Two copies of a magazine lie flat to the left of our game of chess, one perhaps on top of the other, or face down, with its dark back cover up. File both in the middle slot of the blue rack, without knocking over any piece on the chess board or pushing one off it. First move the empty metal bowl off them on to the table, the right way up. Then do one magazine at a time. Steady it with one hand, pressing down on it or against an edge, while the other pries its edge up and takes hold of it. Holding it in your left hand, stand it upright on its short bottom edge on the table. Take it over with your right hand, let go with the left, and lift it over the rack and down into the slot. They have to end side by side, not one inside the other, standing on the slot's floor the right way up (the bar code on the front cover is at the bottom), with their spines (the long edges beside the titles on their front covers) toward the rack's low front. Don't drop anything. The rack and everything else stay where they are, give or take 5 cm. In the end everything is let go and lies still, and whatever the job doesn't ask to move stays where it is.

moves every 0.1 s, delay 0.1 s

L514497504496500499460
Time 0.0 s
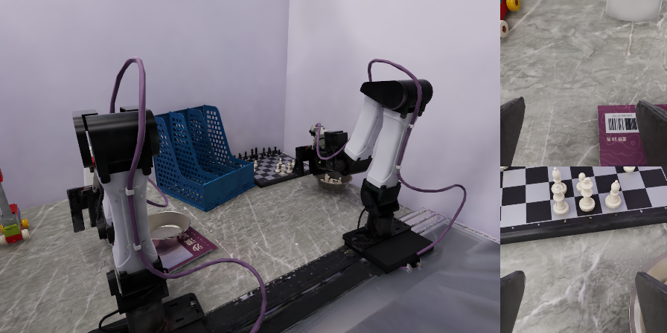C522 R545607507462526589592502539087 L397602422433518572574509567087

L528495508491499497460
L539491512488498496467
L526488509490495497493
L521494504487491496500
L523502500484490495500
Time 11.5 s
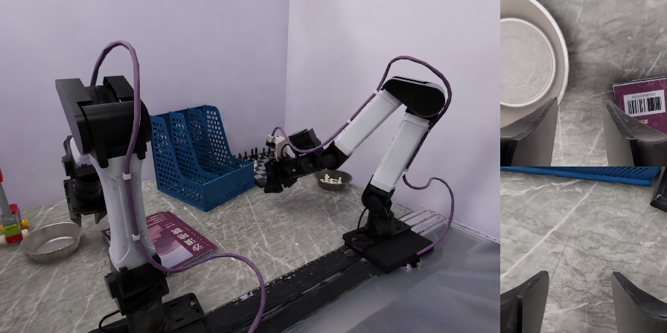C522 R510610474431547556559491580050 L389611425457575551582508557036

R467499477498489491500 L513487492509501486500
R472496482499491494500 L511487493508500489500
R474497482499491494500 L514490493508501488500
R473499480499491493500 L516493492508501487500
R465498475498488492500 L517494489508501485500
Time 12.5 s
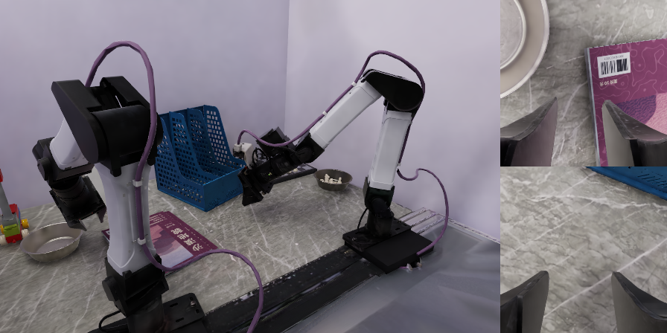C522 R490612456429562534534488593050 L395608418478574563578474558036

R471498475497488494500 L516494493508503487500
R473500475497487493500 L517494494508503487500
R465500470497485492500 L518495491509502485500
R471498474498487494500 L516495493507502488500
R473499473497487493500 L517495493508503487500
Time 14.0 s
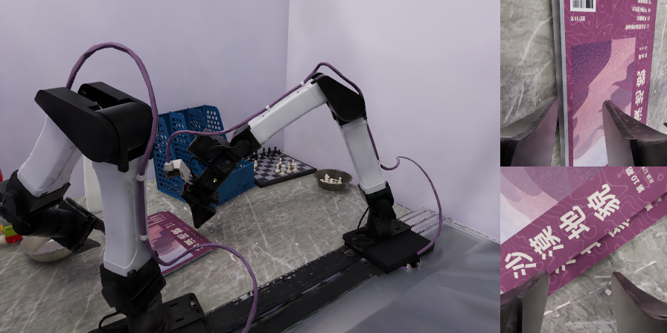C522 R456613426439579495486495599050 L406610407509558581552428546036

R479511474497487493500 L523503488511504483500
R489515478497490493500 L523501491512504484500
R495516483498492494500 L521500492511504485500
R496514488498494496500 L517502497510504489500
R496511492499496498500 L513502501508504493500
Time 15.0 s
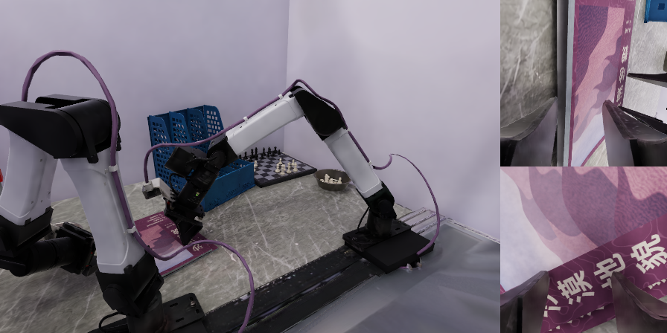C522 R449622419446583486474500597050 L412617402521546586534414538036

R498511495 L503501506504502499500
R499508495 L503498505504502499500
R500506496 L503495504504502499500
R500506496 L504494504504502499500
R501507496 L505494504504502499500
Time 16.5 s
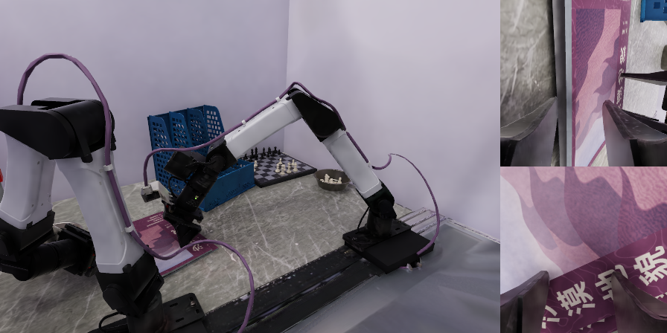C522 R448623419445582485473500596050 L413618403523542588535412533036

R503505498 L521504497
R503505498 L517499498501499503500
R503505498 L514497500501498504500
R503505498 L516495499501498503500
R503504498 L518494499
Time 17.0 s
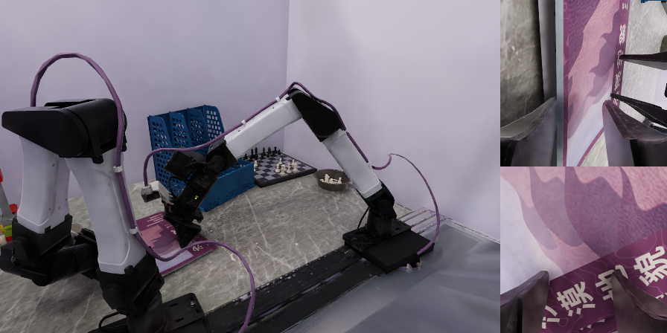C522 R448623419445582485473500596050 L423619402524542587533412533036

R503505498 L516493499
R503505498 L511495500
R503505498 L509498501
R503505498 L509500502
R503505498 L510501503
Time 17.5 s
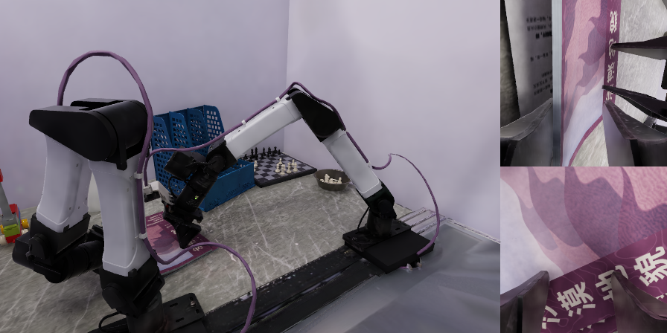C522 R448623419445582485473500596050 L429618402523542588535412533036

R503505498 L508501504
R503504498 L506501504
R503505498 L502504503
R503505498 L499506502499497500500
R503504498 L497506501498497500464
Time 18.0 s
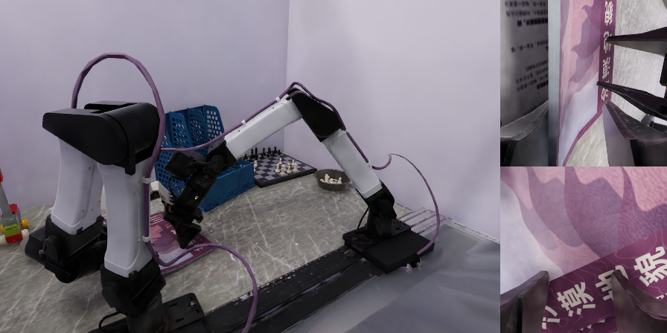C522 R448623419445582485473500596050 L433618403524541588535412532036

R503505498 L497505501498498501464
R503504498 L497503501498498501477
R504505498 L499501501499498498495
R504505498 L499501500498497497500
R504505498 L499501500498497497500
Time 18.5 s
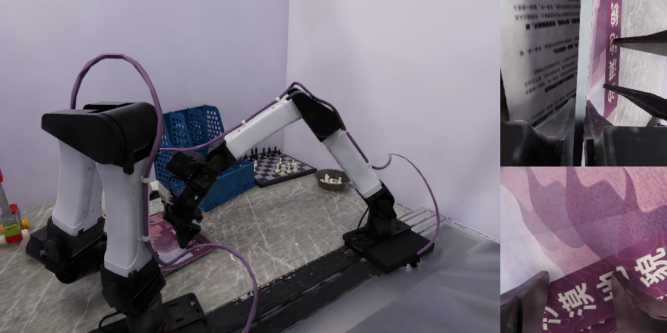C522 R448623419445582485473500596049 L432619403523542588538413532006

R504505498 L499500500498497497496
R504505498 L499500500498498497496
R504505498 L499500500498498497496
R504505499 L499500500498498497496
R504505499 L499500500498498497496
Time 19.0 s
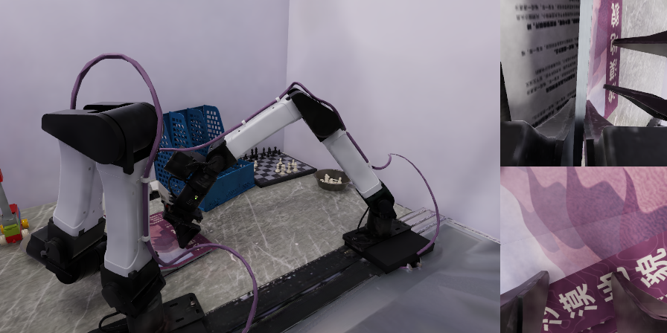C522 R448623419444582485473500596049 L432619403523542588537413532006

R505505498 L500500500499498497496
R505506498
R506506498500500497500
R506506498500500497500
R506506498500500497500
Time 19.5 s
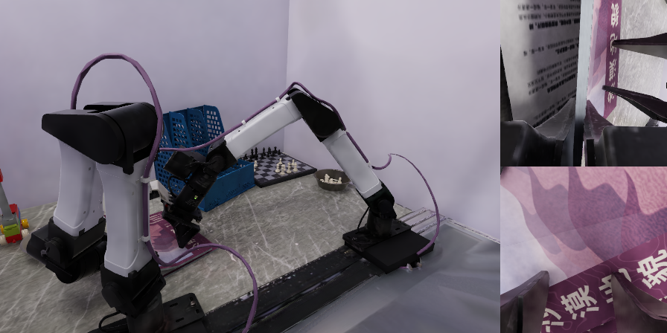C522 R447622419444581485473499596049 L432619403522542588536413532006

R506506499500500496500
R507506498500500496500
R512493500500500497500
R518479501499500498500
R523467502
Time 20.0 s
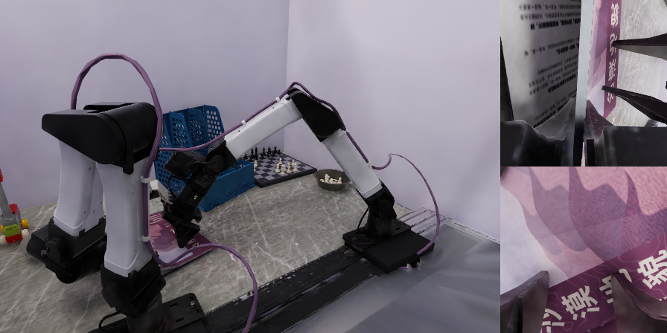C522 R447622419444581485473499596049 L432619403522542588535412533006

R534462507498500501500
R541459514498500504500 L499501499500501503496
R544456520498500508500 L498502499501502505496
R525456520499500511500 L498502499501502505496
R514451525499501516500 L499487498497503502496
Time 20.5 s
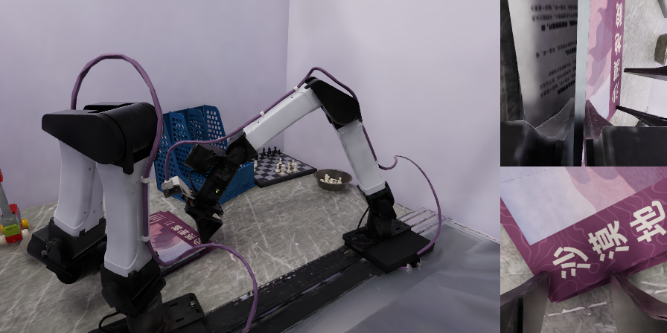C522 R464619419448583480470504595049 L433619403523542588530411535005

R511448525499501519500 L499473496493503498496
R520447526498500520500 L499460495489503495496
R512448523499501519500 L500467496490503495497
R503449520500500519500 L507466494489504492497
R499454517500500518500 L512464493488504489497
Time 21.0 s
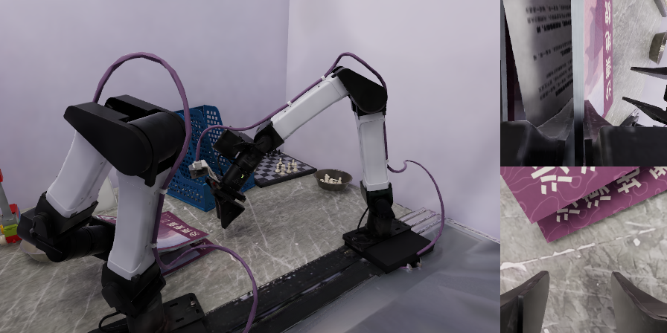C522 R474611426440577477471505595049 L431609403525548584527413542005

R505461517500500515500 L513455493487505488497
R504465516500501513500 L511463496491505492497
R503462517501501514500 L513462497491504491497
R503460516501500515500 L516460497490504490497
R508461518500500514500 L516451499488504489497
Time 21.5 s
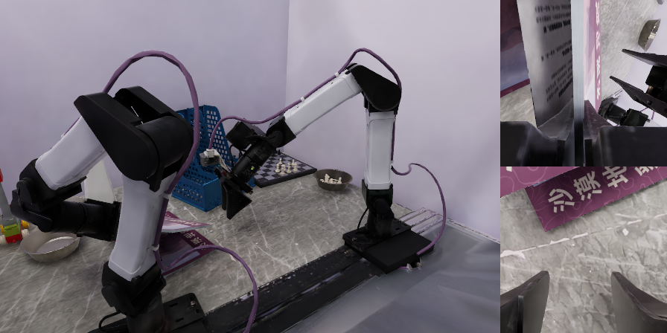C522 R478607429434571475469505595049 L433597401533556576518417553005

R504463517501501513500 L512458500492503492497
R505461517501500514500 L515458503491502491497
R508462516501500514500 L519459504490502489497
R511464517500500514500 L520457506489503489497
R514460521500501515500 L523457512488502487497
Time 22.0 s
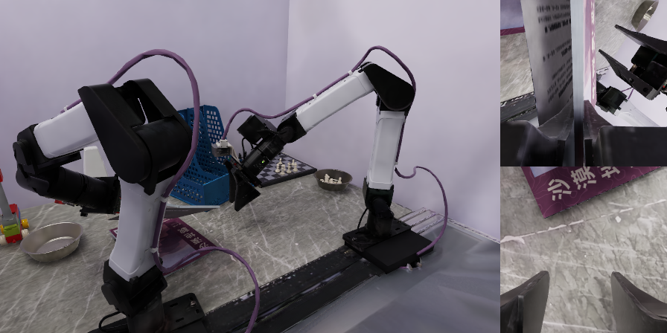C522 R483603433430566473469506595049 L438584401543563565511425565005

R516458521500500517500 L527462516485501484497
R519457522500499517500 L532467523482501481497
R521457521500499517500 L532470528481501481497
R514462515501498515500 L522476524486499486497
R515467512501498513500 L521479528487498487497
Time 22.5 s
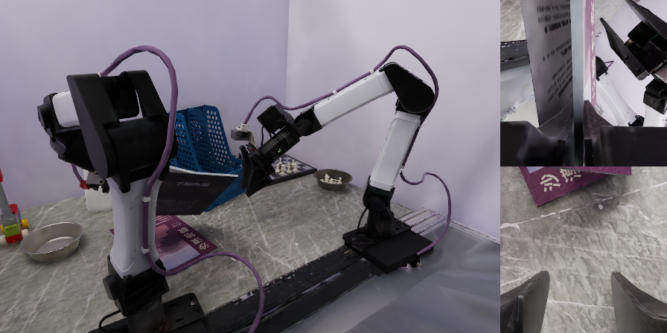C522 R492594441421555472470505595049 L450573409560565547501441581005

R517470511500497512500 L522481531487498487497
R517472512500498511500 L521482531490499489497
R520470514500499511500 L523483536490500488497
R521470511500498511500 L523484540491499488497
R521473509500498510500 L521484540494499488497
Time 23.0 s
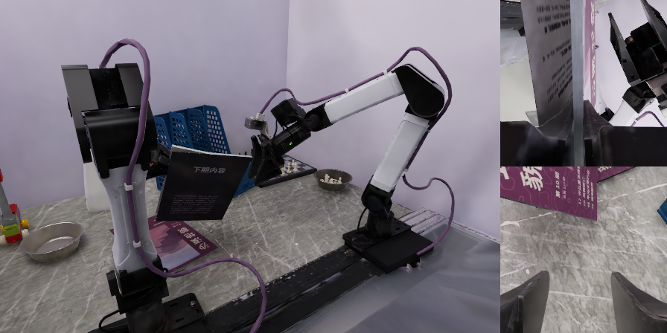C522 R496590445417547470468505595049 L457572416568566534494459591005

R523474510500498510500 L525486543494500486497
R525475509500498510500 L526486544493499484497
R523476508500498509500 L524484541495500485497
R525475508500498509500 L525487543495500483497
R526475507499497510500 L526490542493500481497
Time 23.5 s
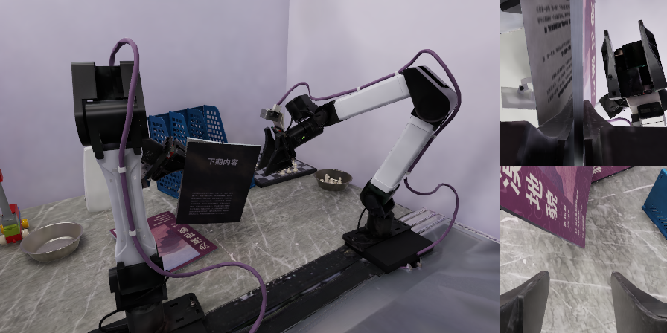C522 R504585451413539469468504595049 L464574429575563521490479597005

R523477505499497509500 L522488536496500483497
R524475506500497509500 L521493532495500482497
R522474503500497510500 L518493527496500482497
R522472505501497510500 L518492525496501482497
R515472504502498509500 L513494520500501485497
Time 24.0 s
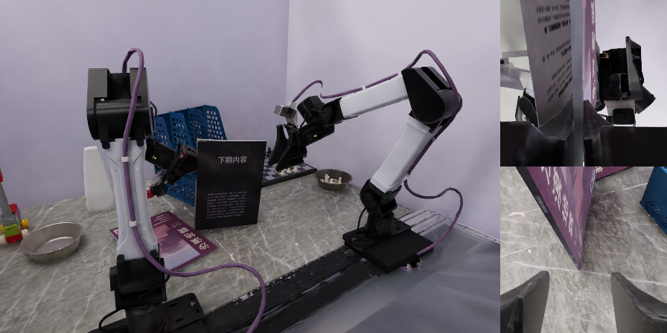C522 R512583454411532467467506594049 L470579439583554512487497599005

R508473500503497507500 L511495513503501489497
R503477498503497505500 L508493507505501492497
R502479499503499504500 L507495505506501494497
R501479501503500504500 L507498505505501494497
R501480502503500504500 L507501504505501494497
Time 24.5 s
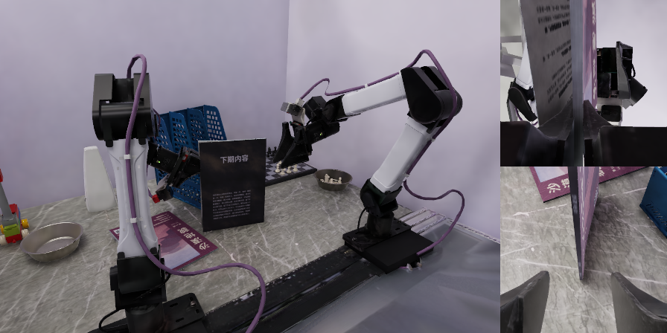C522 R514581455411529465465505594049 L471581442586549511487501599005

R501481502503500504500 L507503504505501494497
R501485501502500503500 L507505503505501495497
R501493500 L506505503504501496497
L506504503504501497497
R500502500 L505503503504501497497
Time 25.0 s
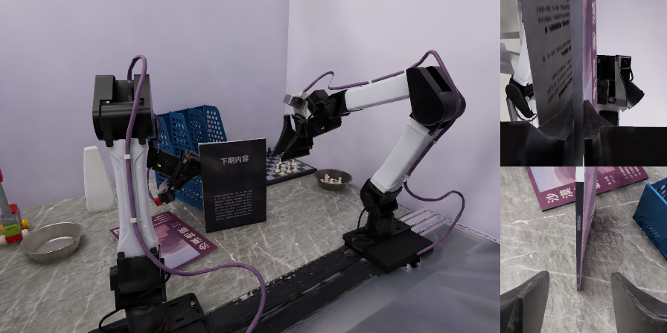C522 R514576455410526465465501594049 L472582443588546512486500599005

R500502501 L505503503504502498497
R500502501 L505503502504502498497
R500502501 L505503502504502498497
R500502501 L505502502504502498497
L505502502504502498497
L505502501503502498497
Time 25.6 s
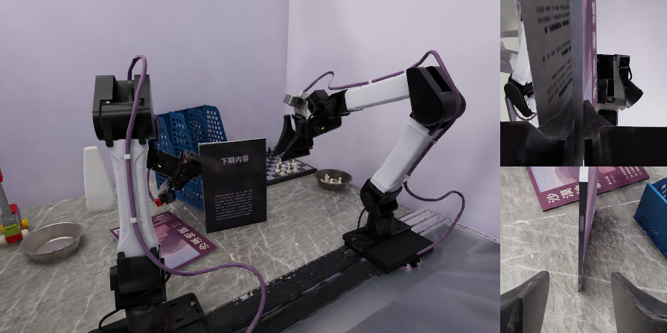C522 R514576455410526465465502594049 L472582443588545512486500599005

L504502501503501499497
L502502500
L500502500
L499502500
L499502500
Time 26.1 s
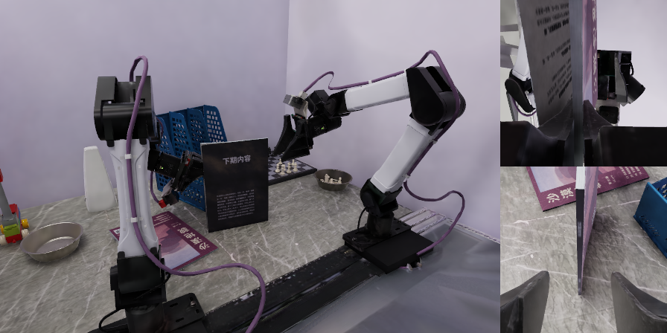C522 R514576455410526465465502594049 L473583443590542512487500599005

L499502500
L499502500
L499502500
R487507496 L499502500
R475513491 L499502500
R465519487 L499502500
R459518487 L499502500
R455512494501505500500 L499502500
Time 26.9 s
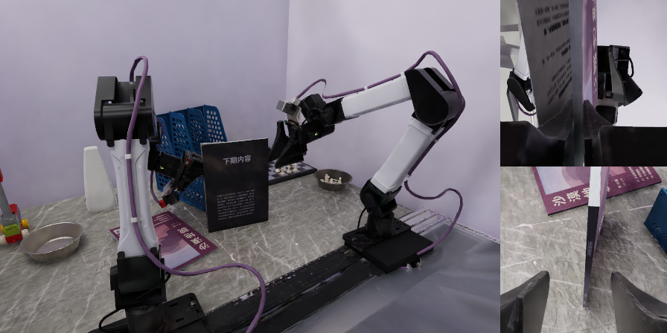C522 R509580450412527462461502592049 L473583443590542512487499599005

R456509498501507501500 L499502500
R469505502501507501480 L499502500
R482501505501507501480 L499502500
R492498508501507501486 L499502500
R496500506500505500500 L499502500
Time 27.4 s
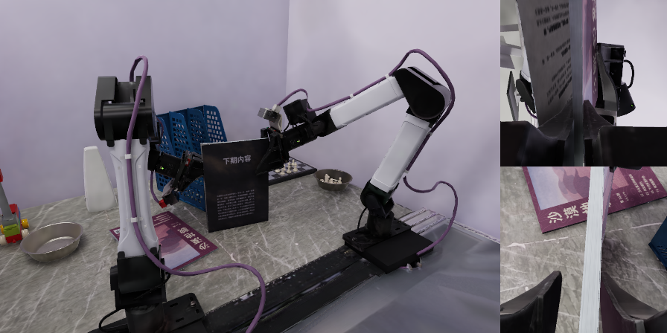C522 R497583447411527462461502592030 L473583443590542512487499599005

R498501504500504500500 L499502500
R498502502500504500500 L499502500
R499502501500503499470 L499502500
R500502501500502499470 L499502500
R500500500500501500482 L498502500
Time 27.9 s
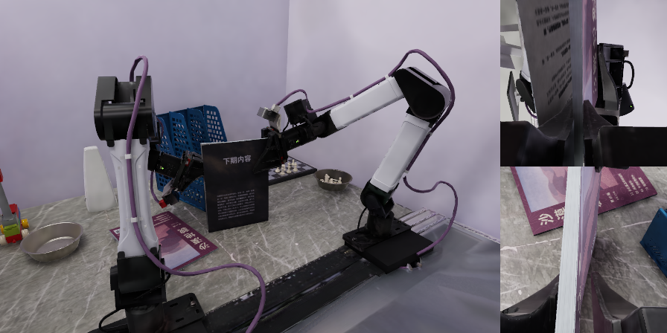C522 R496583448410527466465502594012 L473582443590542512487499599005

R500499500502500501495 L498502500
R500500500502500501495 L498502500
R500499500502500501495 L499502500
L498500502499500501517
L498497504498499500517
L484500501498495500515
L470501497496491499500
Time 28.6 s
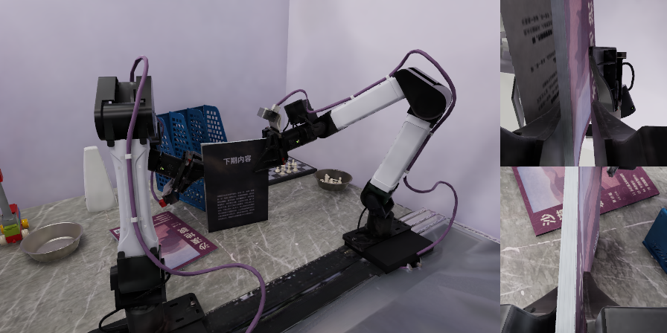C522 R496583448410527466465502594005 L473584444589543513488495599019

L459502493496488498500
R501485504500503500495 L454502490499487500516
R501470506500506500495 L459500487503489502516
R502461506500508500495 L470496486505493503512
R503450510500511501495 L477492485508496506500
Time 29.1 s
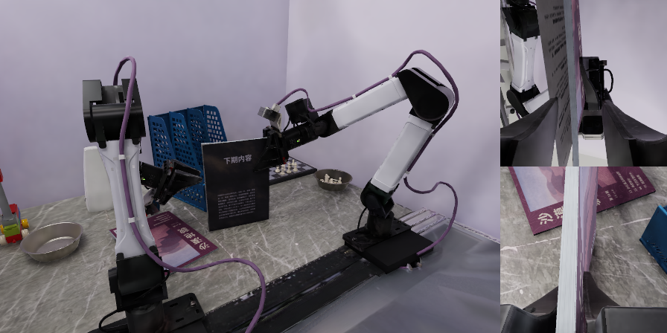C522 R497582449409528469469502595005 L460590441586546523476495597036

R504442513499513502495 L480490486510497508500
R505440515498515502495 L480492485511498509500
R504451511498512502495 L485491488508498506500
R506454515497514501495 L484493488509498507500
R509455518497516501495 L483494487510498508500
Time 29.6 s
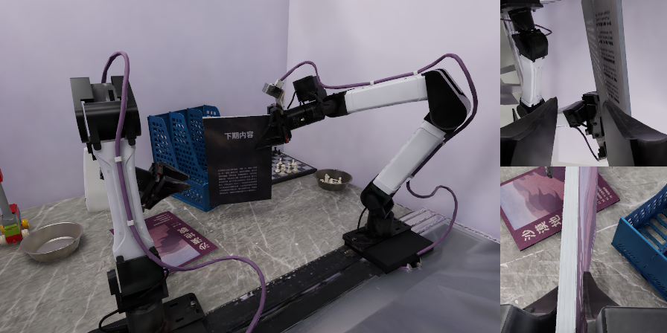C522 R498567453405528484483499599006 L453591437580552531477480595036

R510451521497517501495 L481495485511498509500
R514448527499521503495 L476495483514497512500
R516450530499523504495 L474497482516498514500
R513462524499518503495 L481496485512498510500
R513471525499518503495 L481495486513499510500
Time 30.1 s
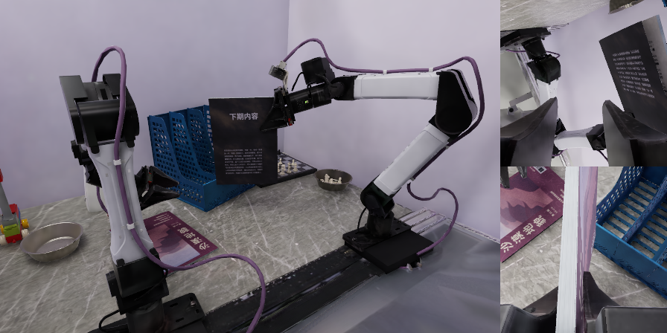C522 R502556462405530506506500600006 L446594432571558540480463591036

R512476524499517503495 L483496487512499509500
R513477525500518504495 L482497486512498509500
R512474523501516505495 L483495487511498508500
R510472520502513506495 L486493490510499507500
R508473517502511507495 L489493492508499505500
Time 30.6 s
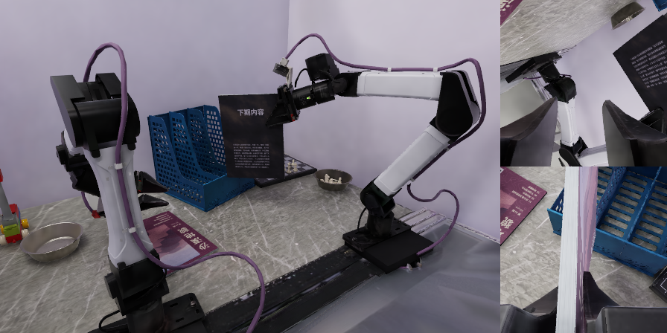C522 R507556470409534525526501596006 L440596427563562548486448584036

R506473514502509507495 L492493493506499504500
R504473512503508507495 L493492493505498503500
R503473511503507507495 L493491493505498502500
R503473511503506507495 L493491493505498502500
R503473511503506507495 L493491493505498501500
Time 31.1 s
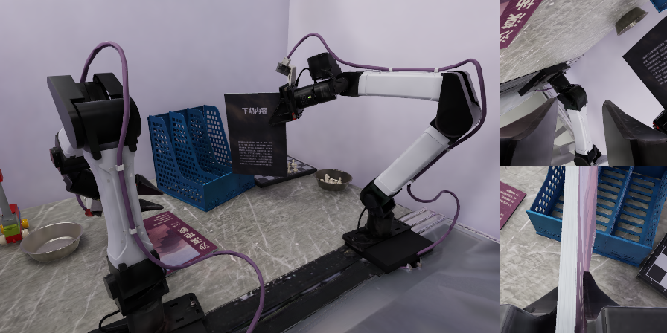C522 R510556475412534534536501593006 L437597425559563552491442581036

R502473509503505507495 L496491495503498500500
R500473506503503507495 L498490496502498499500
R499472503503501508495 L499489497501498498500
R498472502504501508495 L499489497501497498500
R498472502504501508495 L500489497500497498500
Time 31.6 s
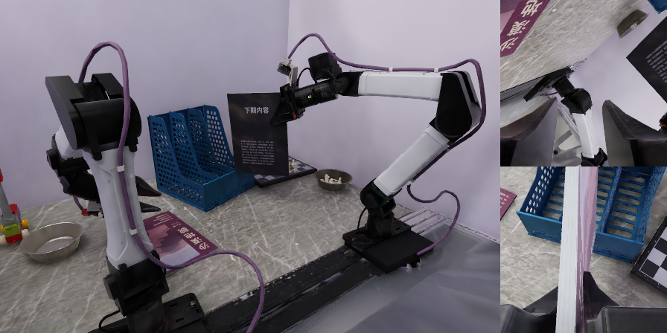C522 R511556477414535537540501592006 L436598424557563553493439579036

R497472502504500508495 L500488497500497498500
R497473502504500507495 L500489497500497497500
R497476502504500506495 L500492498499498497500
R497482501503499505495 L501496499499498496500
R498491500502499503495 L502497500499499496500
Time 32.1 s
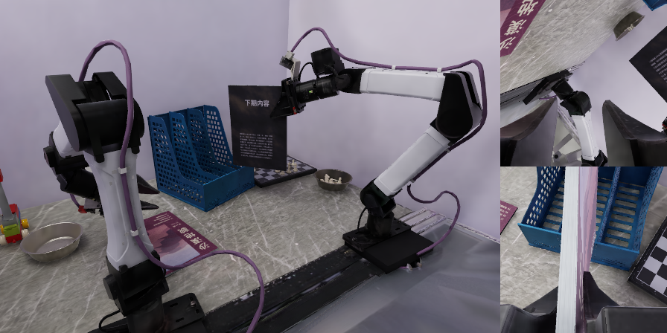C522 R511551477413529540542501591006 L435596424555563555493438578036

L502497501500500497500
R499503499 L502497501
R499504499 L501498501
R500504499 L500499501
R500504500
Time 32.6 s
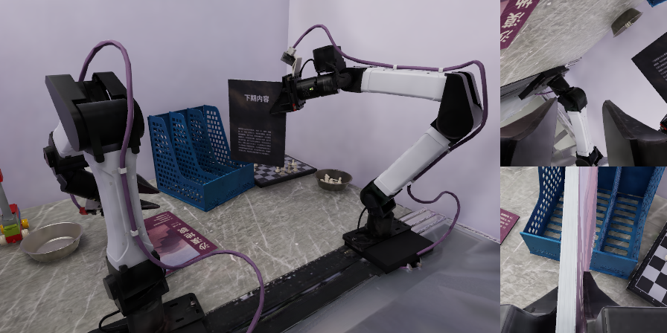C522 R510548477412526539541501591006 L436595423556562555490439578036

R500504500
R500504500
R500504500
R500504500 L499501501
R500504500
R500504500
R500504500
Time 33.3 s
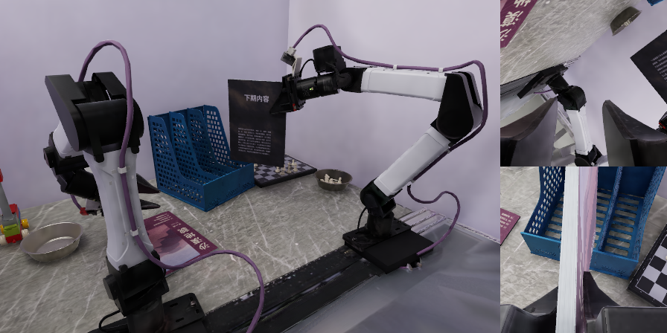C522 R510548477412526539541501591006 L436595424557561555490439578036

R500504500
R500504500
R500503500
R486503506499502499495
R472503512499504499495
R461501518499507499495
R469494516500507501495
R470481520503510504495
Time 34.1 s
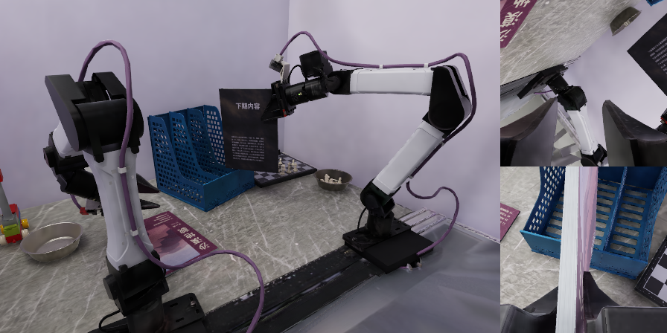C522 R502555478413533538541502591006 L436595424557561555490438578036

R469472523505511506495
R460470526506512506495
R468476521504509505495
R470482521503509504495
R471482523503510504495
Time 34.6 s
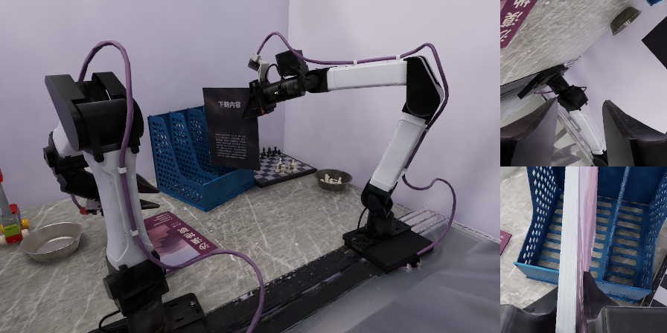C522 R489554484416533544547501588006 L436595424557561555490438578036

R462479527504511505495
R469480520504509505495
R469482520504509505495
R470482522504509504495
R463478527504510505495
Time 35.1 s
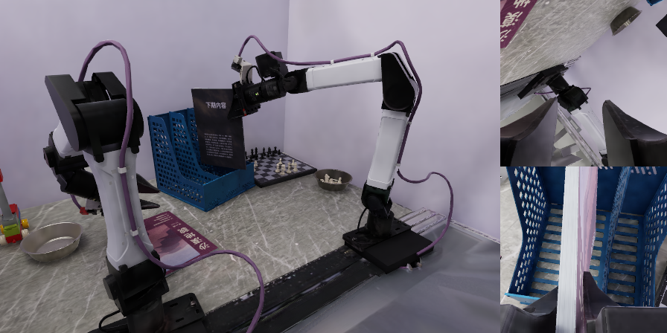C522 R476555491421533551554499584006 L436595424557561555490438578036

R470480522504508505495
R472489520503508504495
R473496519503508503495
R472494518504508504495
R478506513504506503495
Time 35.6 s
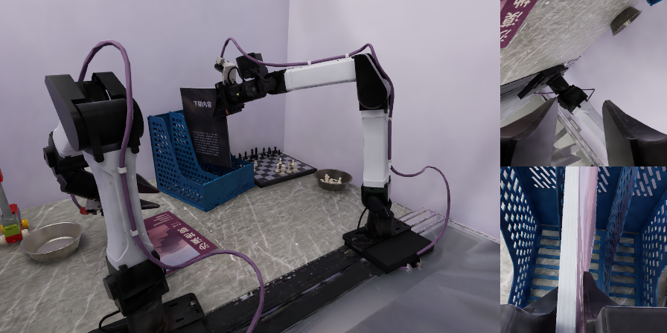C522 R465557497424532556558497581006 L436595424557561555490438578036

R487517506504505503495
R492522504504505504495
R494531502504505503495
R494535502504504502495
R495531502504504501495
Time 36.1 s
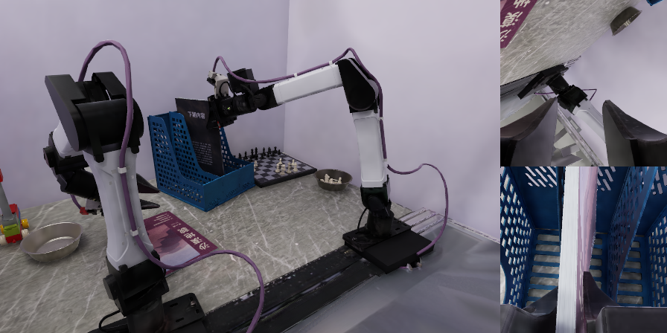C522 R460568498425531558560495580006 L436595424557561555490438578036

R495523502504503502495
R496509503504503503495
R497504503504503503495
R498503503504503503495
R499507502503503502495
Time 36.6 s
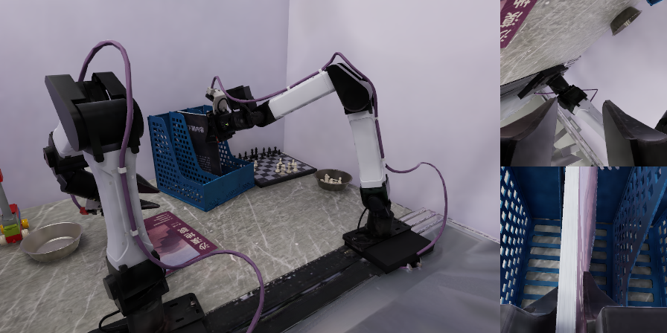C522 R459577498425530559561495579006 L436595424557561555490438578036

R499511502503503500495
R499512501502502499495
R499510501502502499495
R500509501502502500495
R500508501503502500495
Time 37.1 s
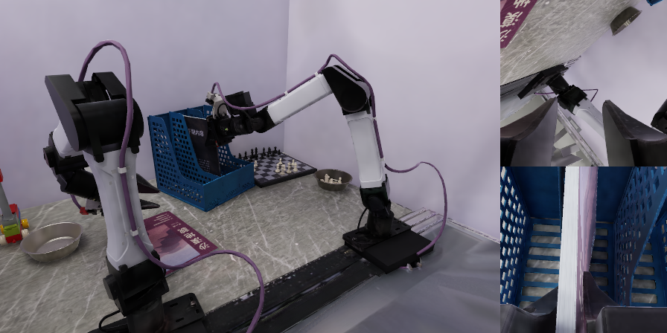C522 R459581498425529560561495579006 L436595424557561555490438578036

R500506501503502500495
R500504501502502500495
R501503501502502499495
R501503501502502499495
R501503501502502499495
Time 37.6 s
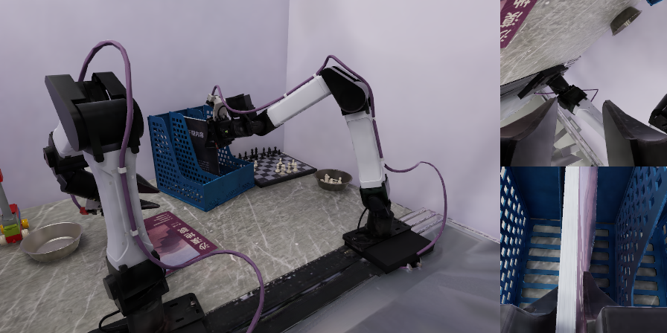C522 R459582498425528560561495579006 L436595424557561555490438578036

R501503501502502499495
R501503501502502498495
R501502501
R501502501
R502502502
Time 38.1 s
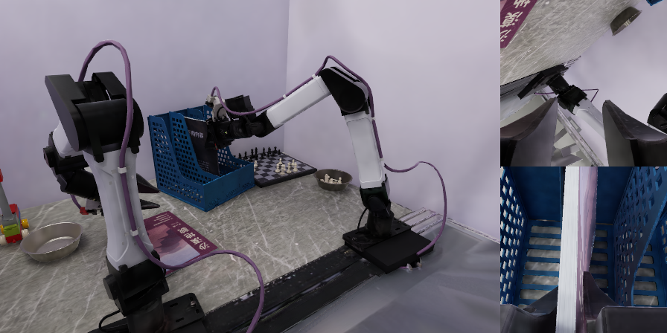C522 R458582498426527561562494578006 L436595424557561555490438578036

R502502502
R501502501
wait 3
R501501500499500500519 L497503498502500502500
R501501500499500500519 L493505495504499505500
R511497490499500500517 L492507494505499506500
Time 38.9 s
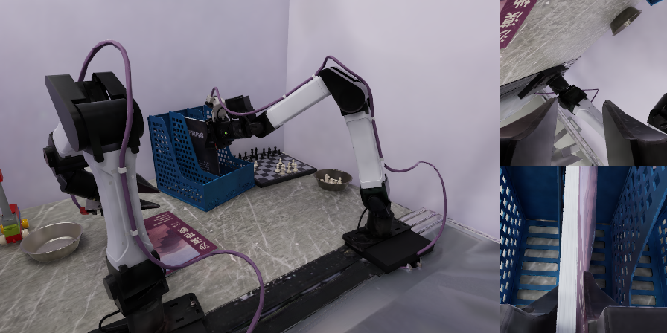C522 R459582498426527562563493578014 L435595424557561556491438578036

R522495479 L492508492506500506500
R533492470 L496509490505500506500
R528484473 L499508491504501505500
R523480469500497501526 L499508490505501506500
R521488465499494498526 L497508490506501507500
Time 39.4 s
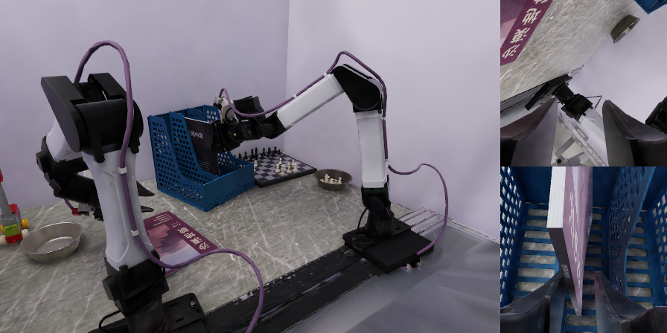C522 R467579492426526562563492578030 L432597422552561560494433574036

R520502467497494495519 L498508490506500506500
R510512462496489491500 L497508490506500507500
R501520460496485487500 L496509490507500507500
R499523465496486487500 L498507491506501506500
R497529460495482485500 L497508491507500506500
